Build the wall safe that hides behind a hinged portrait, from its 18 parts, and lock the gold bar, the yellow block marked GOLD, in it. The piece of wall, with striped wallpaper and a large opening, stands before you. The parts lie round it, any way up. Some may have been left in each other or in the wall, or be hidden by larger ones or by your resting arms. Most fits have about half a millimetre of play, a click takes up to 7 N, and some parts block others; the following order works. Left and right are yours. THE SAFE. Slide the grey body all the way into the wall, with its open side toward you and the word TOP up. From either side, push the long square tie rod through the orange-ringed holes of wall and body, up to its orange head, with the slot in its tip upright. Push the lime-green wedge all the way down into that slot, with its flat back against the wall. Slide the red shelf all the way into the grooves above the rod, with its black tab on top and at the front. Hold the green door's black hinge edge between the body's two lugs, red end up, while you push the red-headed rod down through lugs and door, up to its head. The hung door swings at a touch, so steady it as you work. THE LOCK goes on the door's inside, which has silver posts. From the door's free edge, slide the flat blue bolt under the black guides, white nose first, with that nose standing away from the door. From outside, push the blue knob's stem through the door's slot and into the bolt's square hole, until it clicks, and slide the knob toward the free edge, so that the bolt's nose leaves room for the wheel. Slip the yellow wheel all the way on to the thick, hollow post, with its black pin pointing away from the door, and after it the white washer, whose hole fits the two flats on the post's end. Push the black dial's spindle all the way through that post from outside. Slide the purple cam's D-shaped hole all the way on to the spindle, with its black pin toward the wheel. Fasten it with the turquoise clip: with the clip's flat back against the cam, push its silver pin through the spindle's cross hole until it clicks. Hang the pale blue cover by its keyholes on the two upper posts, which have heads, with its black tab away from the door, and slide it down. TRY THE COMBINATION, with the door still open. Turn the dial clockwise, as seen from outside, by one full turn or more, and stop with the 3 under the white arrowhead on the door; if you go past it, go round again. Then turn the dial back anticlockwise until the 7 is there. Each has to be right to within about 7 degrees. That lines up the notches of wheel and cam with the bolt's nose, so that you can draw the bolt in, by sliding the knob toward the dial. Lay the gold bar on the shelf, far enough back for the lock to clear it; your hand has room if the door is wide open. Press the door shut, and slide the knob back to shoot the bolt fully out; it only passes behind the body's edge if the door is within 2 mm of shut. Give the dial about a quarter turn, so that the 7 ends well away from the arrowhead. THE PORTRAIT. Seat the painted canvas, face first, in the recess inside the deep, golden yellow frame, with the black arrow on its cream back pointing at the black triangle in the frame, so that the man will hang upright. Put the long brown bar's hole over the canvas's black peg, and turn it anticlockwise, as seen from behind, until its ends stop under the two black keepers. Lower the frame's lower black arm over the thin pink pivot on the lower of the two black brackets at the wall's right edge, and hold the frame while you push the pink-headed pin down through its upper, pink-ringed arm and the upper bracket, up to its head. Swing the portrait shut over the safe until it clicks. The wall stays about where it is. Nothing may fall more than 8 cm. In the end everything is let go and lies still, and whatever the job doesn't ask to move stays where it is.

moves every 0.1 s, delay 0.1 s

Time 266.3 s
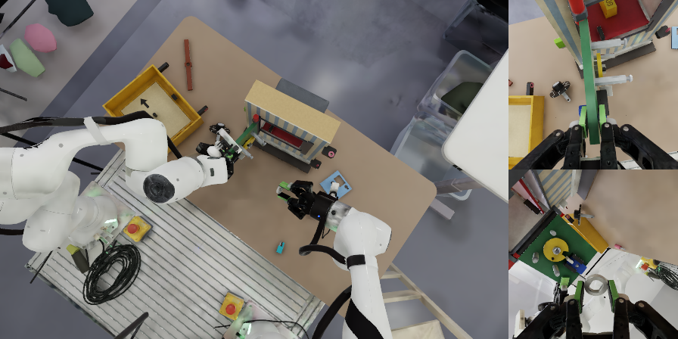C583 R518771267417534544486564425033e549691136 L476756292535586537573500431013e336681261

R497497513492508515490
R496497514493507515490
R496498514493507515490
R491498523499507511490
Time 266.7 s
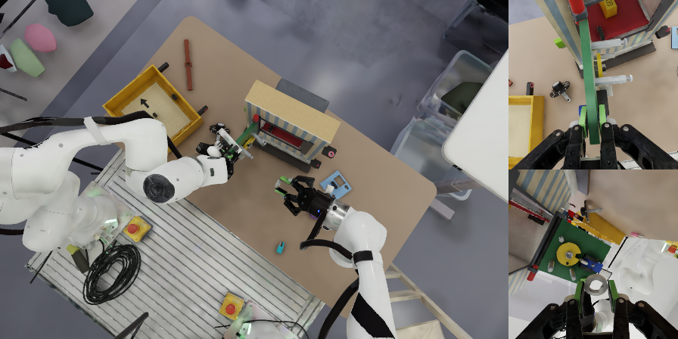C583 R517770272416521550464549420033e554696138 L476756292535586537573500431013e336681261

R486496531506508507490
R481497535508508506490
R480499531508508506490
R482499528507508506490
